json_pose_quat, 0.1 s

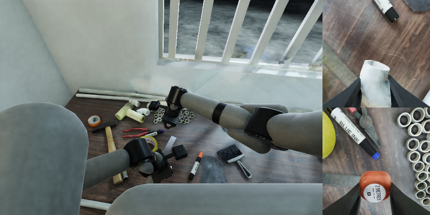R 541 26 78, 6 16 -98, 94 -34 0, 36. L 311 45 77, 11 -34 -93, -93 -37 2, 33. Base. Camera 63 60 686, 70 0 -72, 0 -100 0
{"right": {"position": [0.541, 0.026, 0.078], "rotation": [0.049, -0.815, -0.573, -0.072], "gripper": 0.036}, "left": {"position": [0.311, 0.045, 0.077], "rotation": [0.110, 0.815, -0.550, 0.144], "gripper": 0.033}, "base": [0.000, 0.000, 0.000]}

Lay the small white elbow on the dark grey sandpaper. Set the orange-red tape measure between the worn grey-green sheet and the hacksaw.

{"right": {"gripper": 0.000}, "left": {"position": [0.311, 0.046, 0.077], "rotation": [0.109, 0.816, -0.550, 0.143], "gripper": 0.000}}
